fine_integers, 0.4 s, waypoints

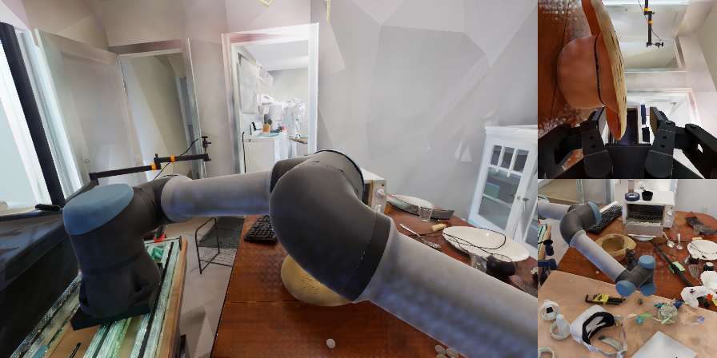R 609 -174 134, -29 96 1, 2 0 100, 50. Camera 230 -480 492, 23 93 -27, 97 -26 -5
60943,-17376,13393,2875,-20533,-20615,5009

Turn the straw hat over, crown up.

58949,-13672,12742,2839,-20724,-20566,5021
